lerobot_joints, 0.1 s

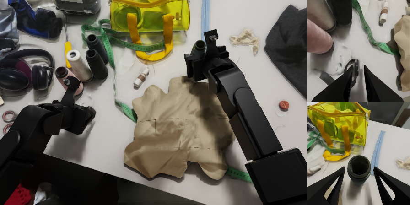R joints -39 14 32 -60 -30 1 30, 661 -130 72, 81 30 -50, 35 -94 0, 72. L joints 27 -34 -38 92 53 11 -64, 473 193 33, 38 -33 -87, -34 -92 20, 28. Camera 283 -14 632, 36 2 -93, 3 -100 -1
{"right_j1.pos": -39.3, "right_j2.pos": 14.2, "right_j3.pos": 32.1, "right_j4.pos": -59.7, "right_j5.pos": -29.7, "right_j6.pos": 1.2, "right_j7.pos": 30.2, "right_grip.pos": 72, "left_j1.pos": 27.0, "left_j2.pos": -33.9, "left_j3.pos": -37.9, "left_j4.pos": 91.6, "left_j5.pos": 52.8, "left_j6.pos": 11.4, "left_j7.pos": -63.9, "left_grip.pos": 28}

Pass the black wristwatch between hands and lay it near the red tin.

{"right_j1.pos": -39.3, "right_j2.pos": 14.2, "right_j3.pos": 32.1, "right_j4.pos": -59.7, "right_j5.pos": -29.7, "right_j6.pos": 1.2, "right_j7.pos": 30.2, "right_grip.pos": 74, "left_j1.pos": 27.2, "left_j2.pos": -33.8, "left_j3.pos": -38.3, "left_j4.pos": 90.6, "left_j5.pos": 52.6, "left_j6.pos": 11.2, "left_j7.pos": -64.0, "left_grip.pos": 28}
